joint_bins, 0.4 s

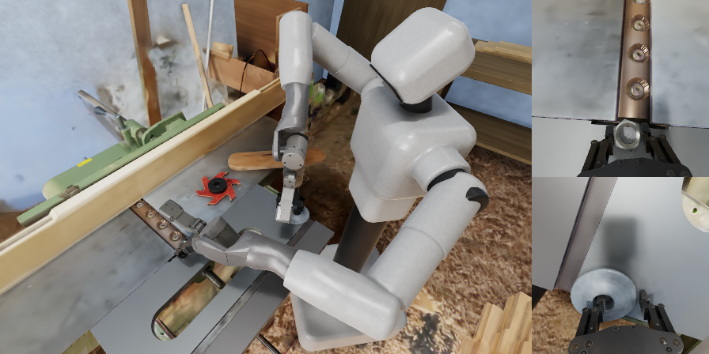R joints 123 5 -129 -108 135 50 -12, 289 0 18, 0 0 -100, 94 -33 0, 45. L joints -74 35 79 -73 -75 46 -4, 622 96 36, 51 -43 -74, -64 -77 0, 35. Camera 441 543 758, -9 -69 -72, -99 14 0

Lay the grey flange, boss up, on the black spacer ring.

119 132 133 129 127 132 119 142 128 128 128 128 128 128 128 0
